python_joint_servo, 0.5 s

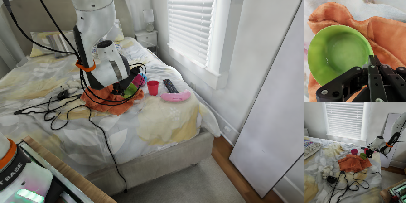R joints -14 45 18 -121 -62 180 -35, 575 155 63, 27 20 -94, -96 -2 -28, 3. Camera 44 -428 535, 67 47 -58, 52 -85 -9
arm.servo_j([-0.247, 0.780, 0.311, -2.112, -1.078, 3.143, -0.603])
arm.gripper.move(0.003)

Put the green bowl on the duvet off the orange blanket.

arm.servo_j([-0.268, 0.613, 0.149, -2.247, -1.079, 3.105, -0.482])
arm.gripper.move(0.000)
